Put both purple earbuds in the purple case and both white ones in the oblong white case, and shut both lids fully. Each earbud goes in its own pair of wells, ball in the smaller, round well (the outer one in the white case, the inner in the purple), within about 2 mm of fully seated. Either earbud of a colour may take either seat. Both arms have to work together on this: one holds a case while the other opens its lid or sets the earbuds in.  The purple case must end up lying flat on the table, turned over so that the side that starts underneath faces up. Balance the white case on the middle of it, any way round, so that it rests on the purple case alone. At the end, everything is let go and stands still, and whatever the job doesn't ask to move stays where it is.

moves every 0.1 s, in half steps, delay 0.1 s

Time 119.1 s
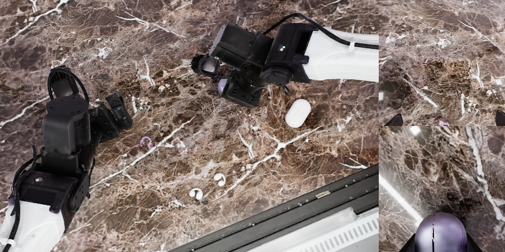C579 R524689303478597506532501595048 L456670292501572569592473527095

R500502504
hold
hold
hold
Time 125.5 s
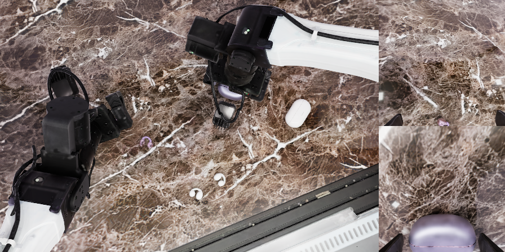C579 R525688305502600501406501534078 L456670292501572569592473527095

hold
hold
hold
hold
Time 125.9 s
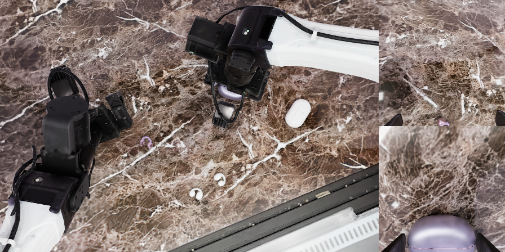C579 R525689305502600501406501534074 L456670292501572569592473527095

R502500501498500499460
R502500501498500499460
R503500499498500499460
R501500498500498500460
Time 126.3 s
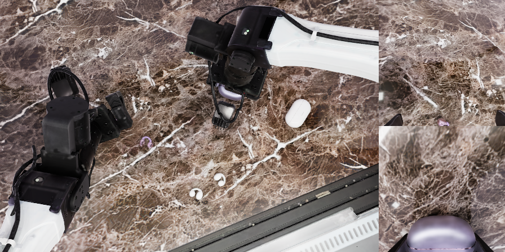C579 R525689305502600501406501534064 L456670292501572569592473527095

R501500498500498500460
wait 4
R501470498499500502490
R501440498499502504490
R499436497
R494430498497514518490
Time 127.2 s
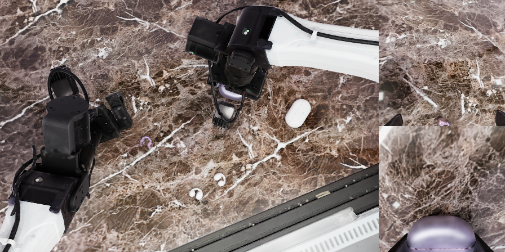C579 R526688304502600500406502534064 L456670292501572569592473527095

R491432496496526531490
R491432494493536540490
R480422496493542551490
R463418501492544559490
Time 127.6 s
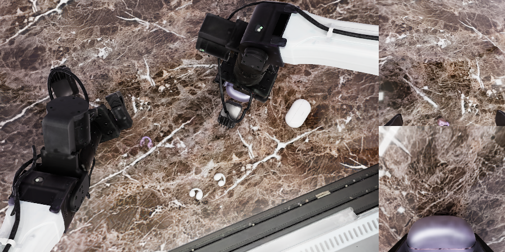C579 R529685303499600497410500543064 L456670292501572569592473527095

R458424498490544563490
R457426496486542563490 L518488498503516499460
R455428495486542563490 L538478496503532499460
R452422496483540564490 L553466495504546500460
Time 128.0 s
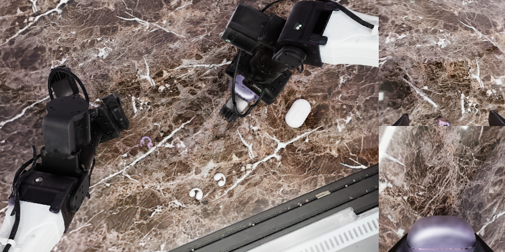C579 R530681302479598495422486561064 L457670292502572569593473525069

R449418497482538566490 L565456493509556499460
R449414497480536567490 L571442496514560497460
R449412497479534569490 L575432500519562497467
R450410495477532570490 L577428500520562497485
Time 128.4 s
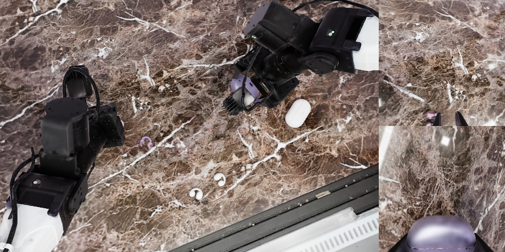C579 R530677300456590493441477577064 L465668290520572567596472501004

R450408495476530572490 L579426501523564496500
R448402495474526571490 L580428499523564496500
R450398495473524573490 L579428497526564495500
R450392495471520573490 L579426495528564494500
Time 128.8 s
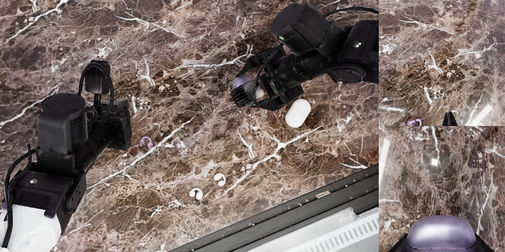C579 R529674298439579491457476587064 L472663290536568564593472478000

R454390492471516574490 L579428495528564494500
R456384491471512574490 L580430493530562495500
R459382490470508576490 L580430493531562493500
R461376489470502576490 L578438492531562493500
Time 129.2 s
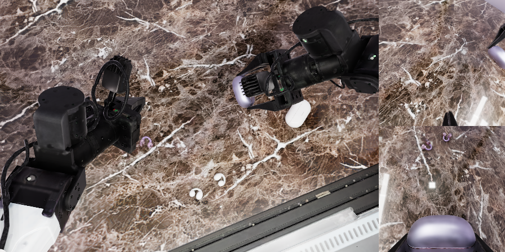C579 R527670296422562489472483595064 L481656289553560560584474452000

R462372487470498576490 L578442492531562493500
R467366485470492576490 L576444493532560491500
R471366482471488574490 L578442492534560490500
R476368480469482572490 L577440490537560489500
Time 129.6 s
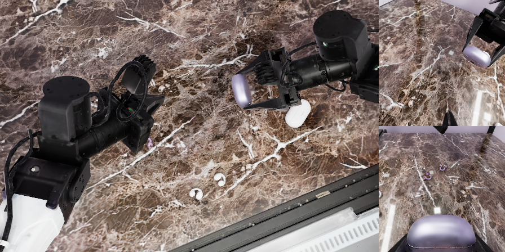C579 R525663294409539483480494598064 L490651288568553551569479430000

R481378477471476568490 L576438492539560488500
R487398480481478553490 L578438494542558486500
R493412484492482542490 L577440496542558486500
R498424488501488530490 L560448496533544487500
